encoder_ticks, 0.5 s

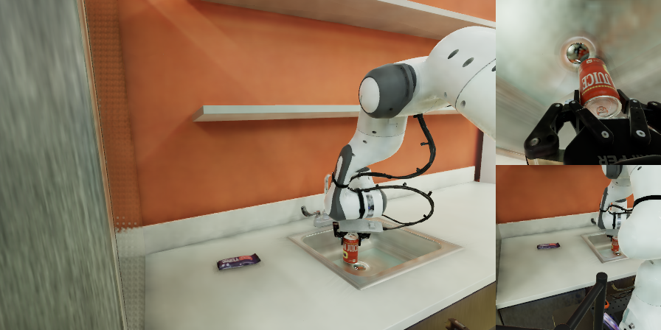R joints -8 48 -11 -108 11 176 8, 647 -250 77, 28 -20 -94, 57 82 0, 58. Camera -57 449 541, 92 -36 -14, -37 -93 -5
1955,2599,1922,815,2177,4046,2134,58

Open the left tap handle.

1961,2595,1916,813,2179,4039,2140,84
